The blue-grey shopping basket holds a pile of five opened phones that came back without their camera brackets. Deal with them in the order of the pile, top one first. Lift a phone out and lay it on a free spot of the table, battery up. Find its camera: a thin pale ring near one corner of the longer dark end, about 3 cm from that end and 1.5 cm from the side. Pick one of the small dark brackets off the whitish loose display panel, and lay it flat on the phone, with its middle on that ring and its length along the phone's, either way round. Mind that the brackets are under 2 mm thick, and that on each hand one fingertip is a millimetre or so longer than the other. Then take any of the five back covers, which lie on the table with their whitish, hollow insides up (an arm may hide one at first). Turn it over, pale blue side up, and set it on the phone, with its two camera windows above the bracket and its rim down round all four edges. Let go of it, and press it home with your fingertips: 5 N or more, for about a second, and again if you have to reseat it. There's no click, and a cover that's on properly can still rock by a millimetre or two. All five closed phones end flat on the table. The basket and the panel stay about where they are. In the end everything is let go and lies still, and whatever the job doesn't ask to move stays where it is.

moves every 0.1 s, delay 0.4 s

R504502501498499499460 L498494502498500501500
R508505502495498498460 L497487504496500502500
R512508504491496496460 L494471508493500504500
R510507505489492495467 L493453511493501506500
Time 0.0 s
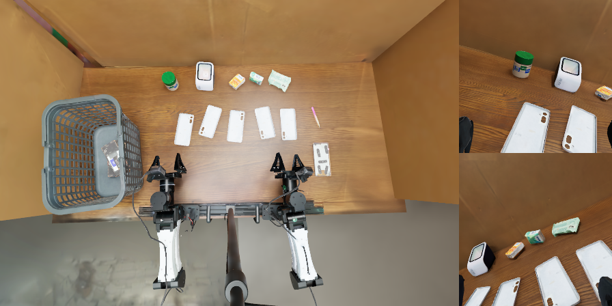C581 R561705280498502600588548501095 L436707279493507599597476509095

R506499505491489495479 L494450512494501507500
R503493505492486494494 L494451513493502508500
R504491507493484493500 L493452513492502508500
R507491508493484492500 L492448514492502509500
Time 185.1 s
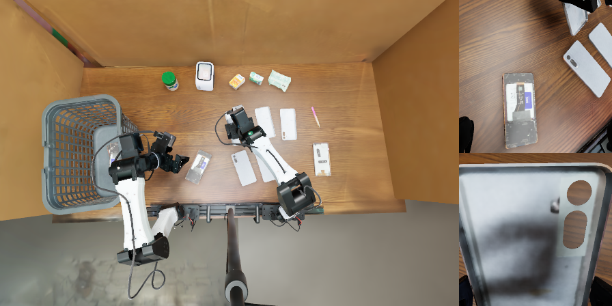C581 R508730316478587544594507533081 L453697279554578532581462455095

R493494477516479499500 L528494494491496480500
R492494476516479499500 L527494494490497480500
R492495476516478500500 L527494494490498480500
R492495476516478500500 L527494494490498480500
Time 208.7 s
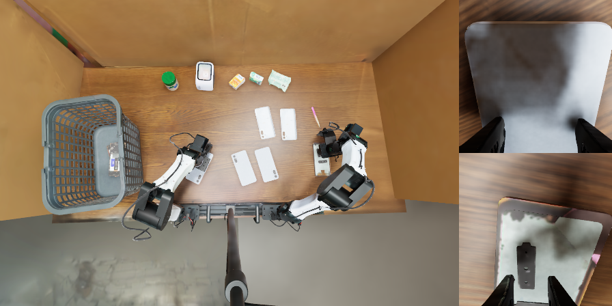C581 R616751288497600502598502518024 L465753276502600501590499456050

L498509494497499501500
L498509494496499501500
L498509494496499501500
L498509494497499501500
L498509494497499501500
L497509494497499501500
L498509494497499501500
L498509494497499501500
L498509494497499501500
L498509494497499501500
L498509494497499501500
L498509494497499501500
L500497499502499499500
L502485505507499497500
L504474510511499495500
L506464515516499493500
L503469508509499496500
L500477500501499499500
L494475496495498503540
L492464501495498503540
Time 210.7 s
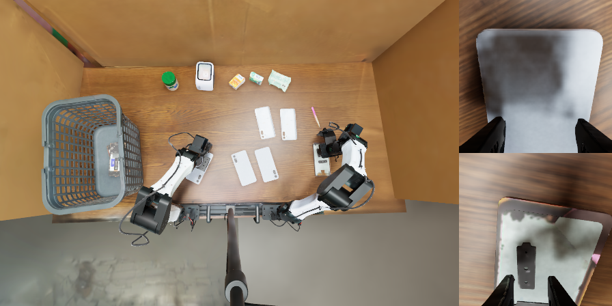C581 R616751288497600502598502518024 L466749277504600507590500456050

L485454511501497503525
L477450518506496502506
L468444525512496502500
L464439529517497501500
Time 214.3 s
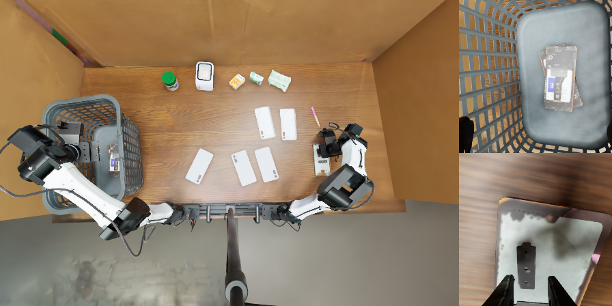C581 R616751288497600502598502518024 L367679281467590529594533506095

L494541497494501493500
L497542498494501493500
L498544497494501492500
L498532497496501494500
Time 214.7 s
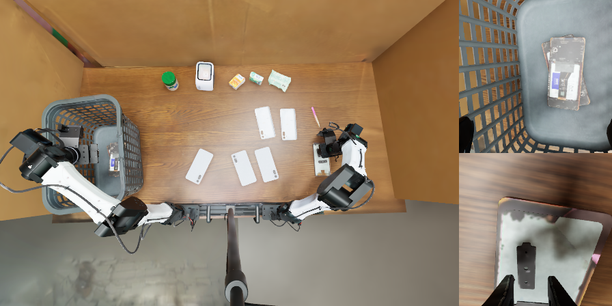C581 R616751288497600502598502518024 L363688279470592524595529505095

L498533497496501494500
L497535497496501494500
L498544497494501492500
L499535497495501493500
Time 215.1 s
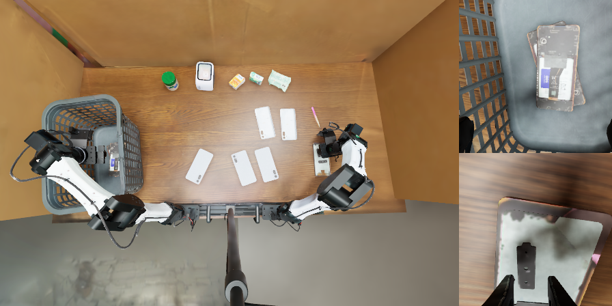C581 R616751288497600502598502518024 L363701279478596518598521503095

L499534497495501494500
L498535498496501494500
L498541497495501493500
L499535496495501493500
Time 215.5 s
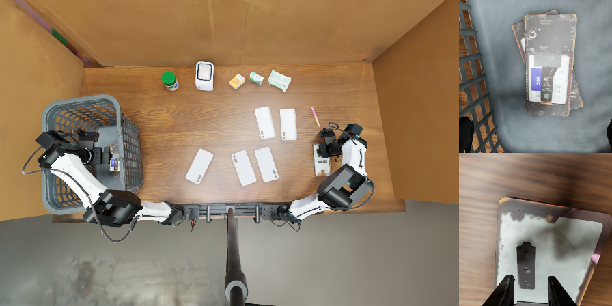C581 R616751288497600502598502518024 L362713279485598512599514502095

L499529496496500494500
L498524497497500496500
L498523497497500496500
L499522496497500496500
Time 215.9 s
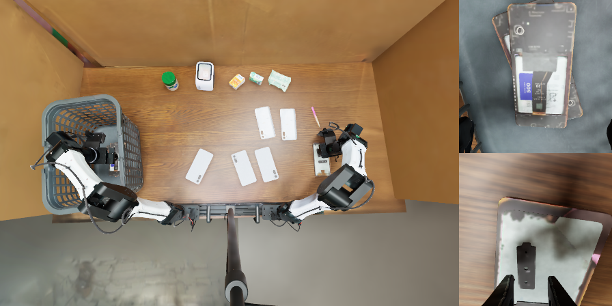C581 R616751288497600502598502518024 L362724279492600506600507501095

L499518496498500497500
L498515496
L498513496499500498500
L499513496498500497500
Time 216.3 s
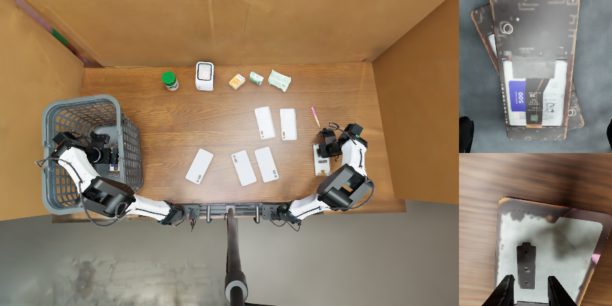C581 R616751288497600502598502518024 L363732279497600502600502501095

L499514496498500497500
L498513497
L497509497
L497506497
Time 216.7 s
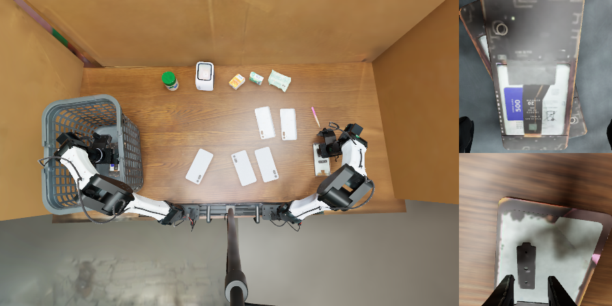C581 R616751288497600502598502518024 L363735279499600501600501501095

L498504497
L498504496
L498504496
L499504497
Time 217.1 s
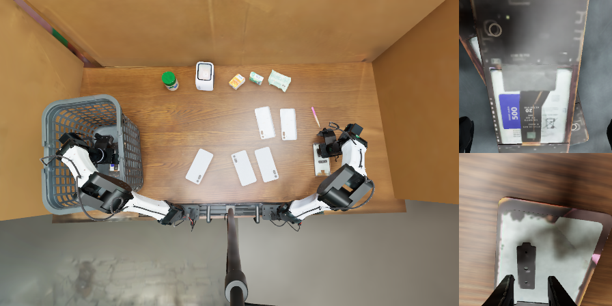C581 R616751288497600502598502518024 L363738278501600499600499501095

L500503498
hold
hold
hold
hold
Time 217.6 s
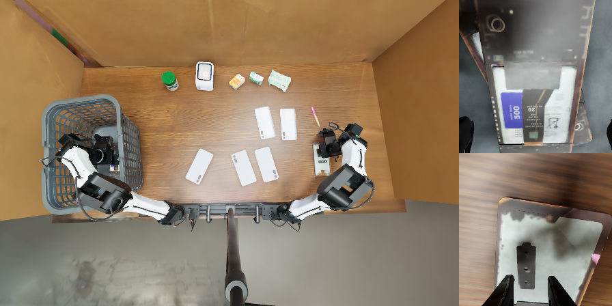C581 R616751288497600502598502518024 L362739278501600499600499501095

L500501501
L500502501
L500504502500499499500
L500506502500498499500
L499508503
L499508503500497500500
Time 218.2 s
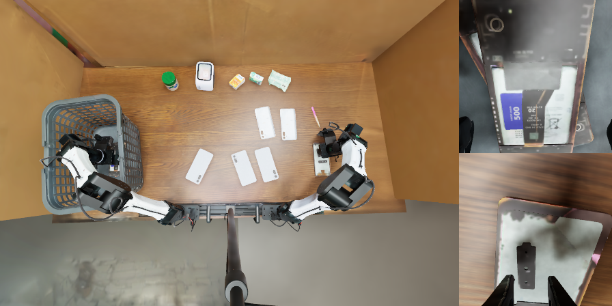C581 R616751288497600502598502518024 L362739278501600499600499501095

L500509502
L501509502
L502508501
L502507501
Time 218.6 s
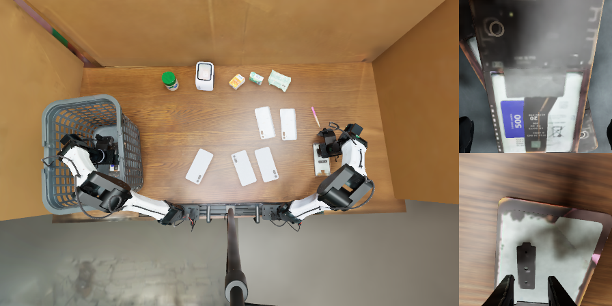C581 R616751288497600502598502518024 L362742278502600499600498501095

L501507501
L501508501
L502505501
L502503501
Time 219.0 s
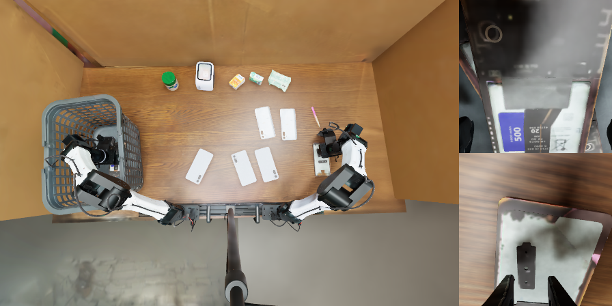C581 R616751288497600502598502518024 L361745278502600499600498501095

hold
hold
hold
hold
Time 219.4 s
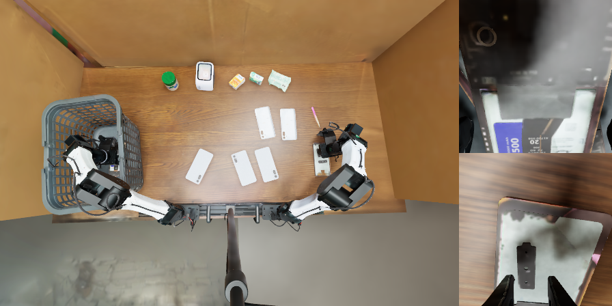C581 R616751288497600502598502518024 L362747278502600499600498501095

L501500501500498500494
L501500501500499500494
L501500501500500500487
L500499501500500500487
L500499500500500500487
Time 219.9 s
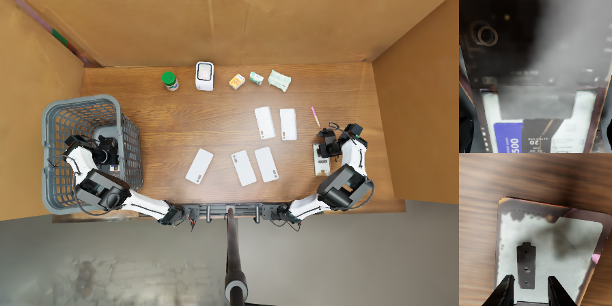C581 R616751288497600502598502518024 L362747278502600499600498503094

L500500500500500500487
L500499500500500500487
L500499500500500500494
L500499500500500500494
